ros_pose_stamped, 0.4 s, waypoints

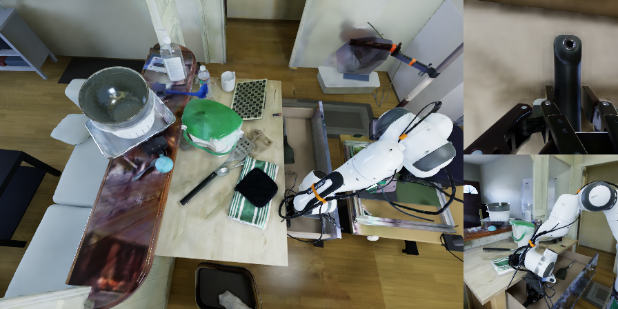R 434 248 -164, 20 33 -92, 97 3 23, 34. Camera 706 513 1014, 5 -45 -89, -99 -11 0
pose: {position: {x: 0.4337, y: 0.2479, z: -0.1645}, orientation: {x: -0.667, y: -0.718, z: -0.194, w: 0.038}}
gripper: {position: 0.0339}

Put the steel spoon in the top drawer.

pose: {position: {x: 0.3870, y: 0.2234, z: -0.0310}, orientation: {x: -0.667, y: -0.718, z: -0.194, w: 0.038}}
gripper: {position: 0.0396}
